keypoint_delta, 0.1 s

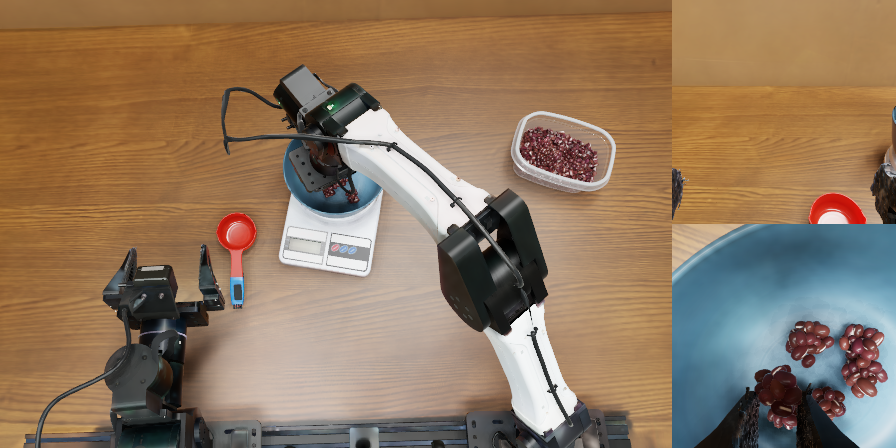R -31 823 377, -13 98 17, 86 2 51, 15. L -232 727 212, -6 11 99, 100 1 6, 94. Camera 913, -1 94 33, 100 1 0

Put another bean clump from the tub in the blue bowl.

R501513500496503492520501507 L500500500500500500500500500
